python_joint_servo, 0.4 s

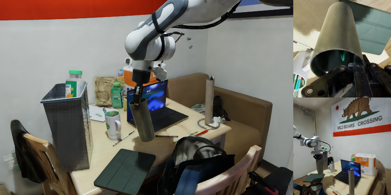R joints 27 12 -15 -115 16 132 -50, 593 169 277, 7 19 -98, -78 62 7, 8. Camera -93 531 621, 80 -48 -36, -53 -85 -4
arm.servo_j([0.478, 0.208, -0.261, -2.003, 0.282, 2.299, -0.877])
arm.gripper.move(0.008)

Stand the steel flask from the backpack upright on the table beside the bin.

arm.servo_j([0.430, 0.324, -0.174, -1.887, 0.437, 2.336, -1.185])
arm.gripper.move(0.000)
